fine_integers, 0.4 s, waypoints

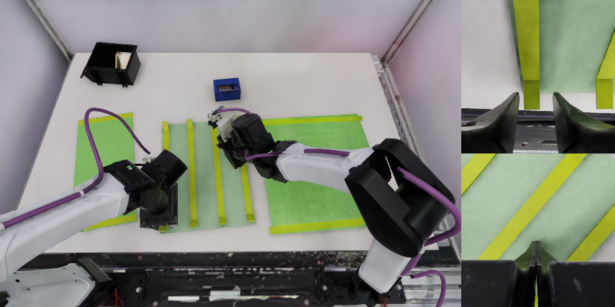R 354 10 23, 52 53 -66, 72 -70 1, 0. L 150 169 30, 9 0 -100, 8 -100 0, 36. Camera 3 8 709, 45 -1 -89, -1 -100 1
35400,997,2334,-24018,-10208,-10818,0,14975,16912,3018,-31356,-1205,-1347,3574

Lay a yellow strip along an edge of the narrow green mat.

34258,-41,584,-24606,-10430,-9875,0,14891,17175,2740,-31148,-1697,-1958,3652
